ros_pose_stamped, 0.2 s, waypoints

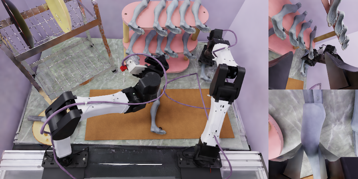R 521 -407 63, 43 -17 -89, -43 -90 -3, 29. L 344 -96 300, 100 -6 -1, -2 -48 88, 67. Camera -184 19 944, 52 -2 -86, 0 -100 3
right_pose: {position: {x: 0.5212, y: -0.4069, z: 0.0628}, orientation: {x: 0.946, y: -0.220, z: 0.234, w: 0.036}}
right_gripper: {position: 0.0288}
left_pose: {position: {x: 0.3437, y: -0.0960, z: 0.2995}, orientation: {x: 0.623, y: 0.344, z: 0.595, w: 0.374}}
left_gripper: {position: 0.0667}

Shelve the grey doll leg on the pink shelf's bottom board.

right_pose: {position: {x: 0.5043, y: -0.4019, z: 0.0673}, orientation: {x: 0.929, y: -0.262, z: 0.260, w: 0.027}}
right_gripper: {position: 0.0000}
left_pose: {position: {x: 0.3234, y: -0.0952, z: 0.2946}, orientation: {x: 0.609, y: 0.355, z: 0.578, w: 0.411}}
left_gripper: {position: 0.0677}
